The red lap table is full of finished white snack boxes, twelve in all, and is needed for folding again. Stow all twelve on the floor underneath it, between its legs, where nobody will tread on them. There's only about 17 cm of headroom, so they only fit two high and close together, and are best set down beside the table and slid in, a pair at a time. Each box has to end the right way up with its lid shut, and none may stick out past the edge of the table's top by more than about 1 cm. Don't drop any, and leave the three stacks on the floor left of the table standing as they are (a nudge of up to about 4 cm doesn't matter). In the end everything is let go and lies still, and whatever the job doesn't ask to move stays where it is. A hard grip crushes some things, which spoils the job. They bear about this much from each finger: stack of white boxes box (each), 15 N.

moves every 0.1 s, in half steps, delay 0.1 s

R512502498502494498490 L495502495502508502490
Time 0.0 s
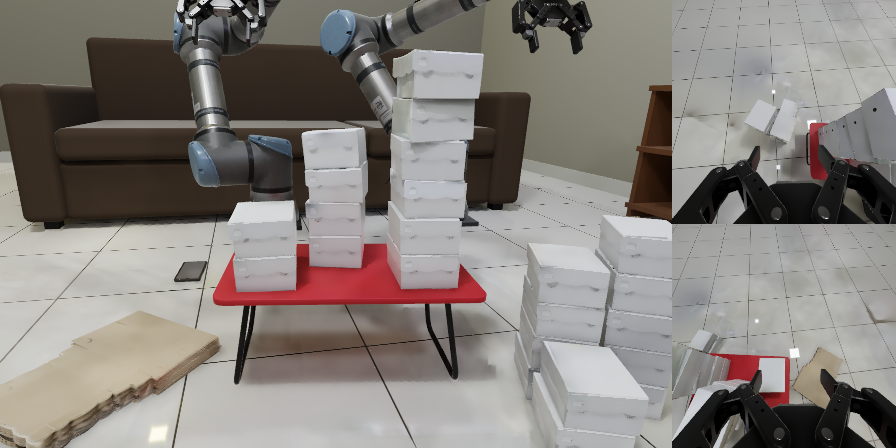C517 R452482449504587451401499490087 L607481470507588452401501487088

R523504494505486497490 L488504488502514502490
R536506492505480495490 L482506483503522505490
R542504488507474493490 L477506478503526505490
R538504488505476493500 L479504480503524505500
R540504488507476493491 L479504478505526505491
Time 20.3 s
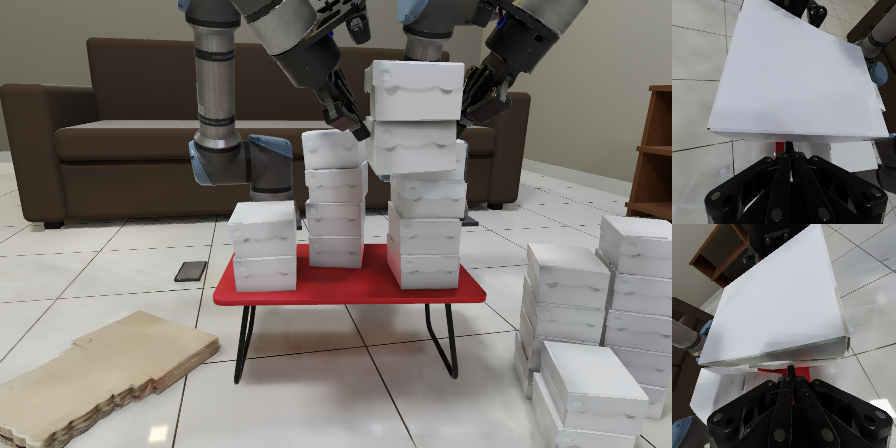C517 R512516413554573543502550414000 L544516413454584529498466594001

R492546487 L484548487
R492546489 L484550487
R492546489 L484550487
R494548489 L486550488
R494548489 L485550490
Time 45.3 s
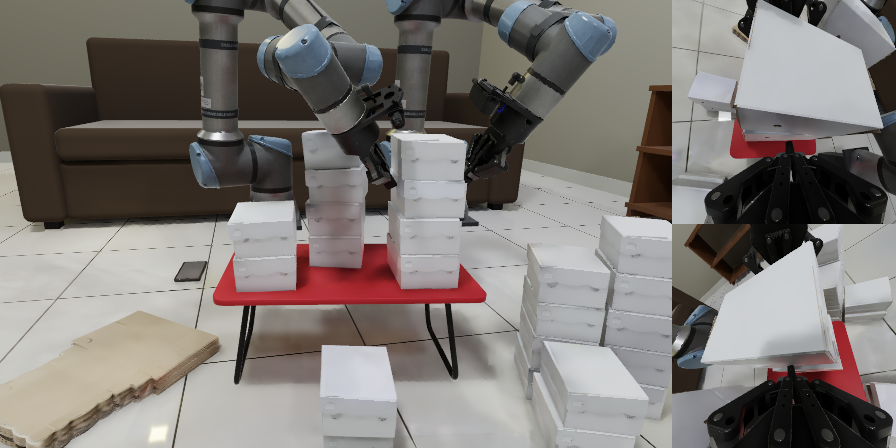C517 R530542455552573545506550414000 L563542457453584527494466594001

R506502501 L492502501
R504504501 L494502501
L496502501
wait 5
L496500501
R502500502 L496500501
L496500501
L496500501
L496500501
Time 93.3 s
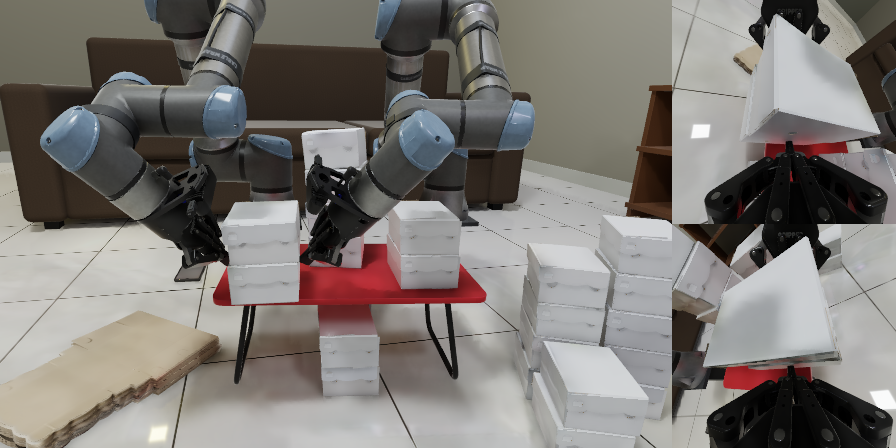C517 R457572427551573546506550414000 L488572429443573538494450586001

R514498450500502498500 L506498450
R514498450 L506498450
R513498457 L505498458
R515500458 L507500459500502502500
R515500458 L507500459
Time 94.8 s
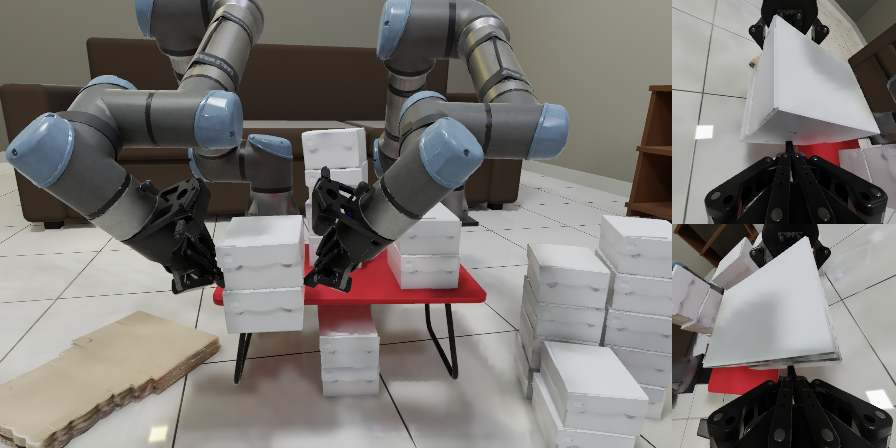C517 R460573407552573545504550413000 L491574409444573539495450587001

R515530472 L504530472
R515532472 L506532473
R514538476 L506538477
R513542480 L505542481
R513544484 L504544485
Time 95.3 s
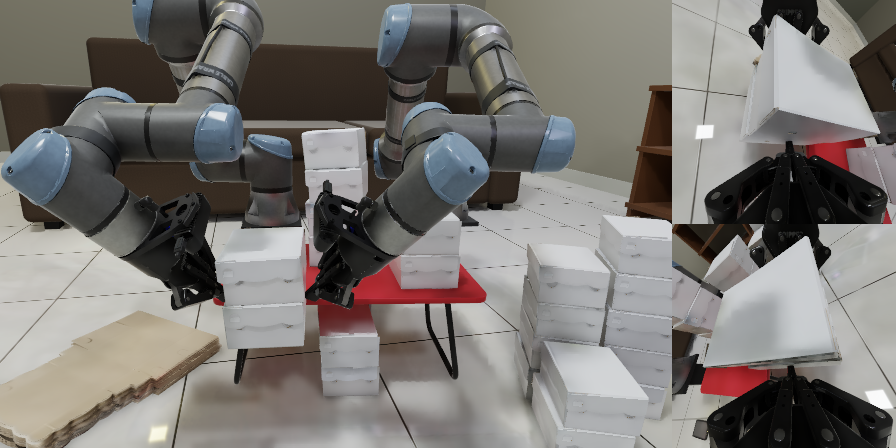C517 R461578404552573545504550413000 L492578405444573539496450586001

R512546486 L504546486
R512542488 L502542488
R512544490 L502544490
R511544492 L501544492
R511546494 L501546494
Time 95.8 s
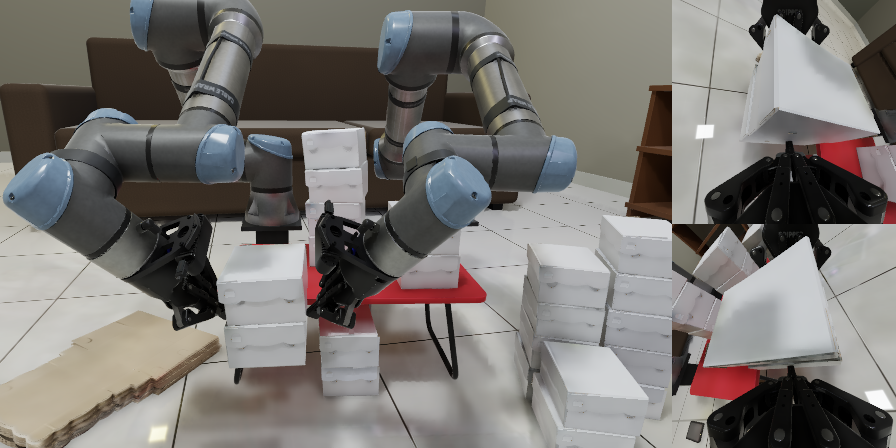C517 R461584402552573545504550413000 L493585403444573539496450586001

R511548496 L503548496
R511550496 L503548496
R511550498 L502550498
R511550498 L502550498
R511546498 L502546498
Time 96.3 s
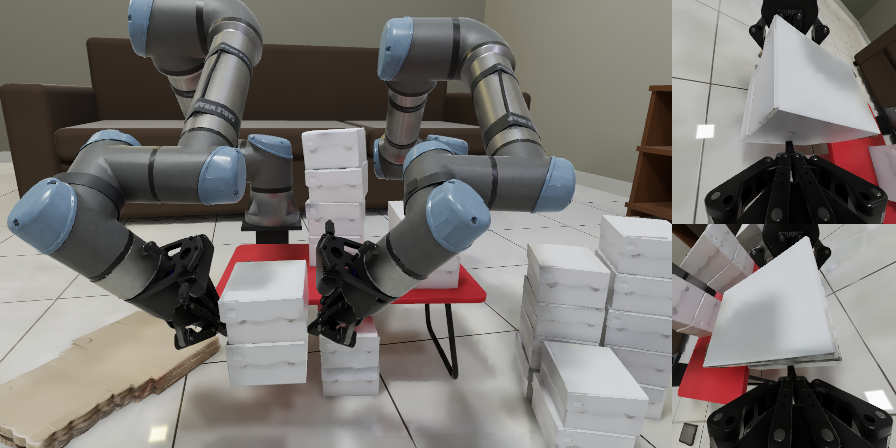C517 R462591401552573544504550413000 L493591402444573539496450587001

R511546498 L502546500
R510548500 L502548500
R510548500 L502548500
R510550500 L502550500
R510550500 L502550500
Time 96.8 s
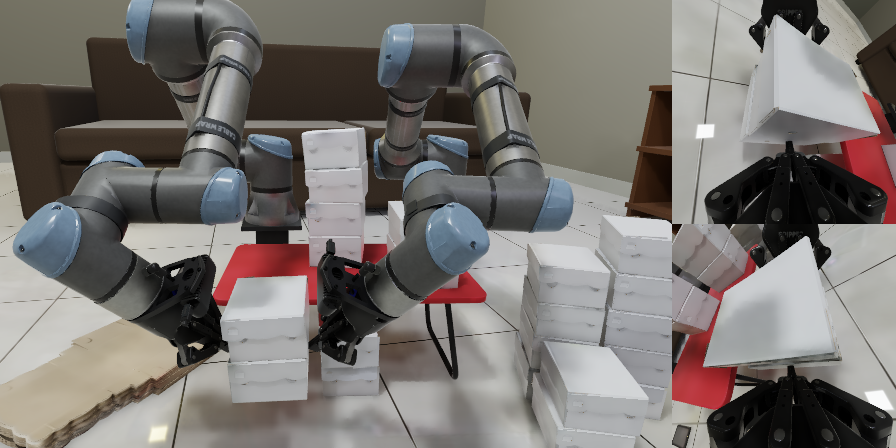C517 R462598401552573544504550413000 L494598402444573539496450587001

R510552500 L502552500
R510552500 L502552500
R510546500 L502546500
R510546500 L502546502
R510546500 L502546502
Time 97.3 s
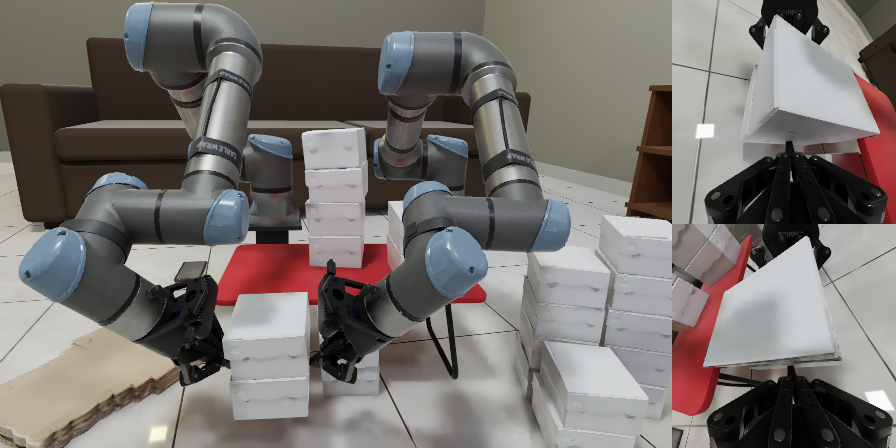C517 R463606401552573544504550413000 L494606402444573539496450587001

R510548502 L500548502
R510550502 L500550502
R510550502 L500550502
R510550500 L502550502
R510550500 L502550502
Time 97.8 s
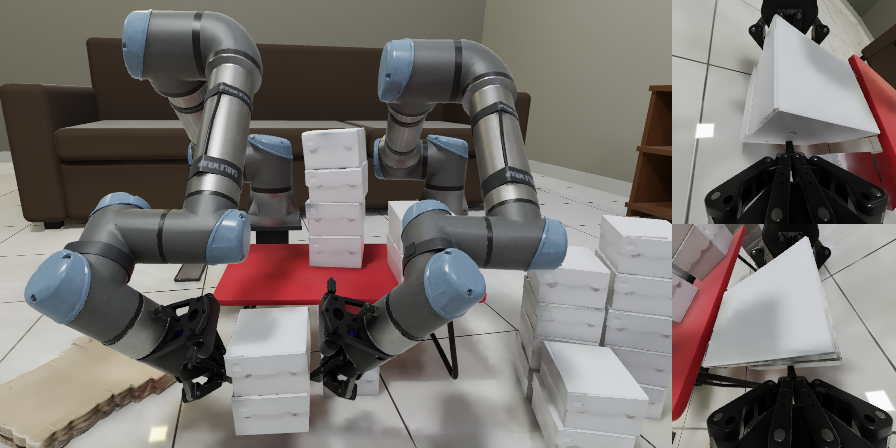C517 R463613401552573544504550413000 L494613402444573539496450587001

R510546500 L502546500
R510546500 L500546502
R510546502 L500546502
R510548504 L501548504
R510546504 L501546504
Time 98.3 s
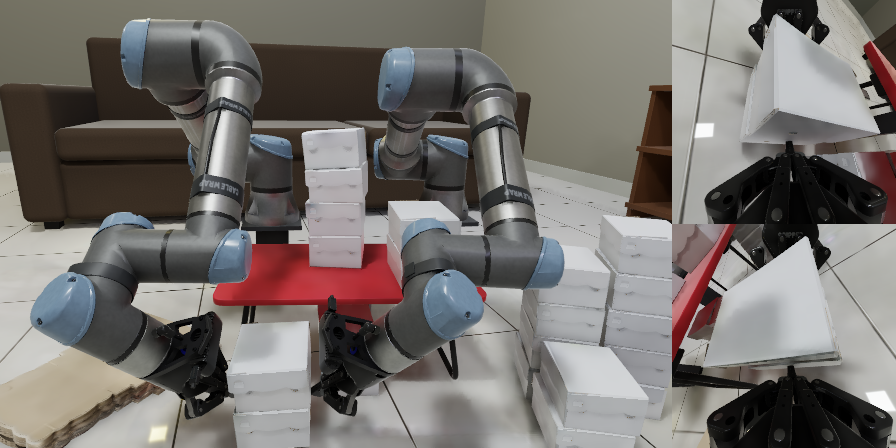C517 R463620401552573545504550413000 L494620402444573539496450587001

R511544510 L500544510
R510542516 L499542516
R509538520 L499538522
R508532526 L498532526
R507526530 L497524530
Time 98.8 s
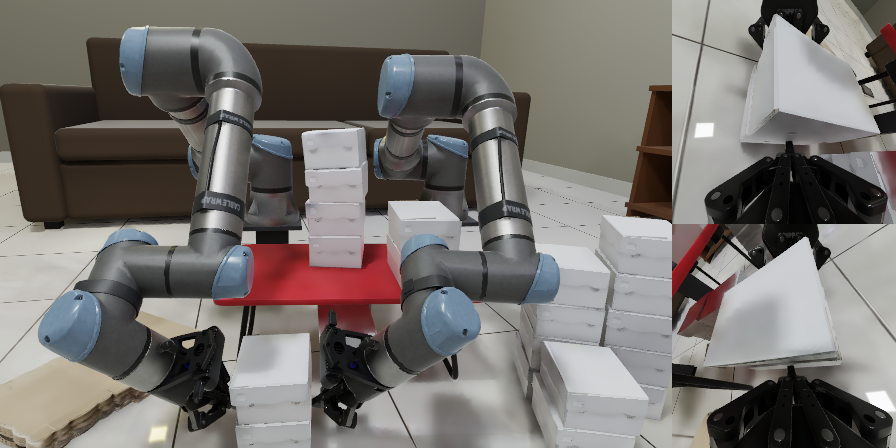C517 R463626402552573544504550413000 L495626404444573539496450587001

R507520530 L497520532
R505516529 L497516532
R506514527 L496510528
R506510525 L496506524
R505508521 L497504522
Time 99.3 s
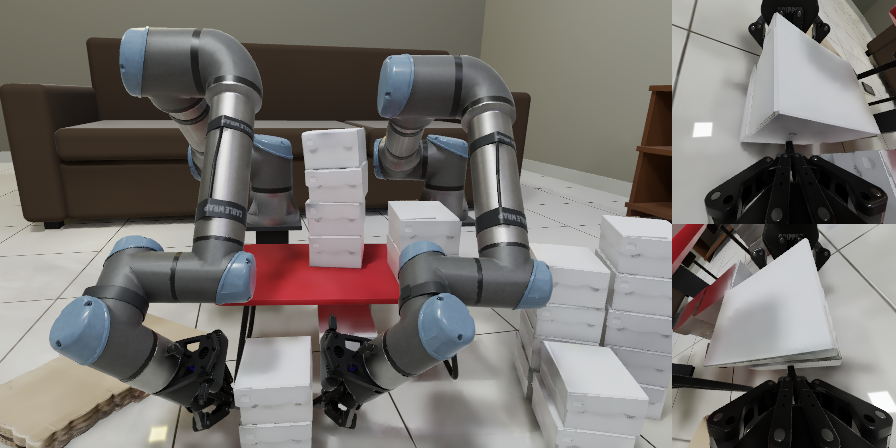C517 R463630407552573545504550414000 L495630408444573539496450586001

R505506519 L495502519
R505504517 L495502517
R506502515 L496500515
R504500513 L496498514
R504500513 L496496514
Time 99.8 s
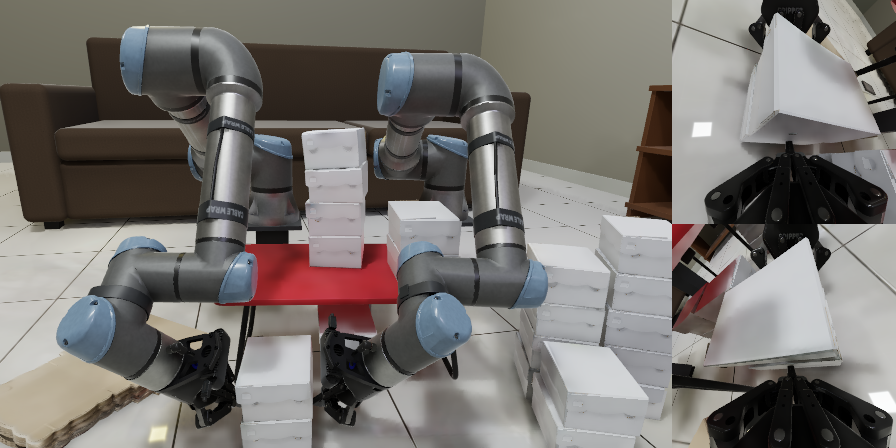C517 R463631410552573545504550414000 L495631411444573539495450586001

R504500511 L496496512
R504500511 L496496512
R505498509 L494496509
R505498509 L494494509
R505498507 L494494509
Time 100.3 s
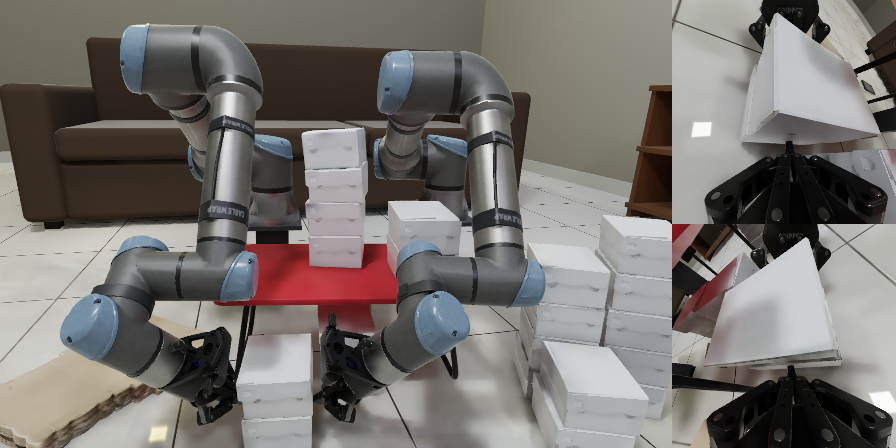C517 R463631412552573545504550414000 L495632413444573539495450586001

R505498507 L494494509
R505498507 L495494507
R505498507 L495494507
R505498507 L495496507
R505498507 L495496507
